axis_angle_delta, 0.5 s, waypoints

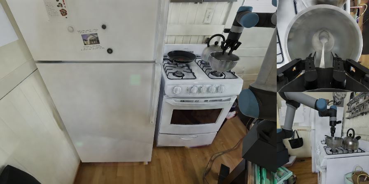R 326 -525 174, 2 -3 -100, -87 -50 0, 35. Camera 316 696 553, 45 -67 -59, -83 -56 0

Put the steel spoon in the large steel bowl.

position: -0.8 1.1 7.2; gripper: 4.0
